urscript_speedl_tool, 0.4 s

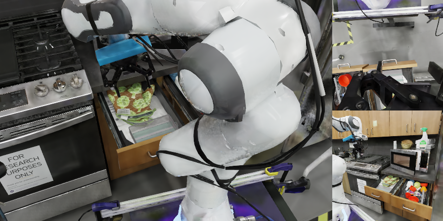R -94 599 722, 23 96 -17, -95 18 -24, 88. Camera 895, 0 68 73, 100 0 0

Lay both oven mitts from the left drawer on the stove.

speedl(in_tool([-0.114, -0.017, 0.029, -0.20, -0.10, 0.23]), a=5)
rq_move(1)
